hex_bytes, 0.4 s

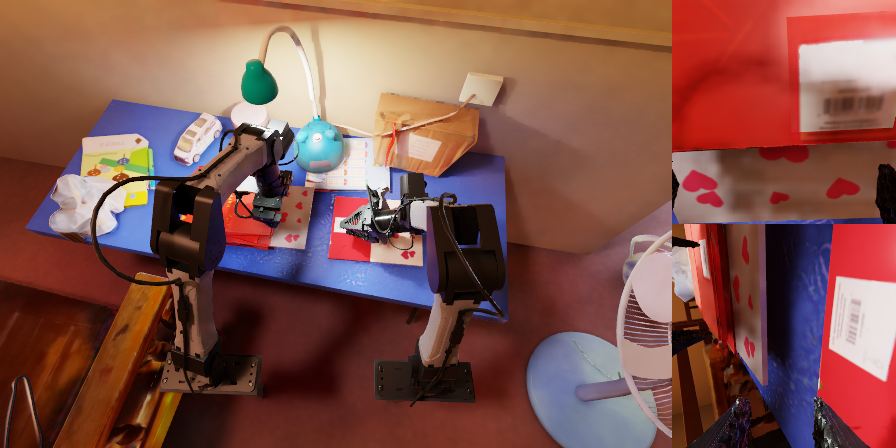R 24 805 429, -87 47 13, 47 88 -6, 33. L -153 792 474, 0 100 -3, 16 3 99, 94. Camera 865, 0 88 48, 100 1 0

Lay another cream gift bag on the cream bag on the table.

81B77F9877FB803814A497E884E8237E87FD7CE000
